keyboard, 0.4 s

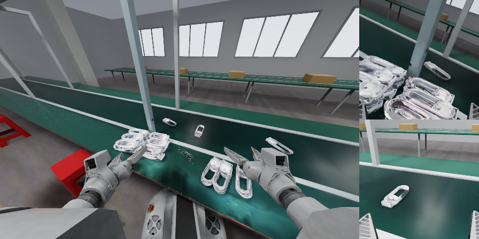R 291 397 335, 1 34 94, 100 0 -1, 118. L -229 404 332, 2 35 94, 95 -30 10, 119. Base. Camera 611, 0 55 84, 100 0 0

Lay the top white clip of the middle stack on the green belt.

L> x1 B 9 -4 0.4
